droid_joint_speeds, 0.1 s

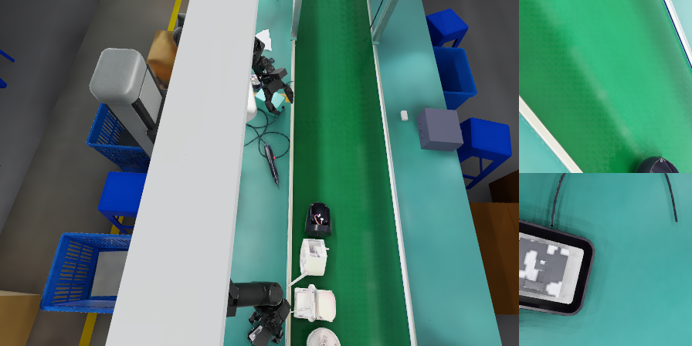R joints 158 -111 -122 -78 -169 -46 -54, 232 -669 14, -23 -37 -90, -84 54 0, 91. L joints 66 47 51 -148 44 41 -26, 290 297 241, 54 -46 -71, -65 -76 0, 92. Camera 214 -514 1368, -3 39 -92, 100 7 0

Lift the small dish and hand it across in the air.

[0.00, 0.00, 0.00, 0.00, 0.00, 0.00, -0.01, 0.46, 0.00, 0.00, 0.00, 0.00, 0.00, 0.00, 0.00, 0.00]
